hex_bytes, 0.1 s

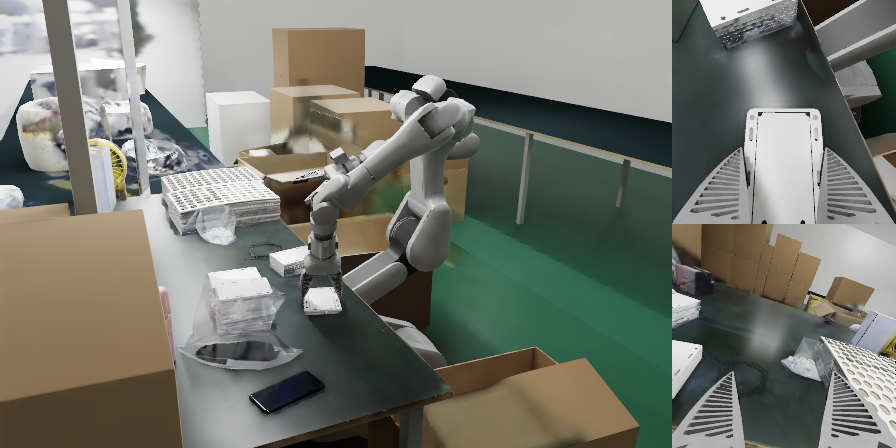R -129 640 2104, -89 36 -28, -41 -32 86, 119. L -44 802 1583, -4 94 34, 99 0 11, 99. Camera 825, 0 34 94, 100 0 0

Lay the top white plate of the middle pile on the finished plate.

800800800800800800028800800800800800800094
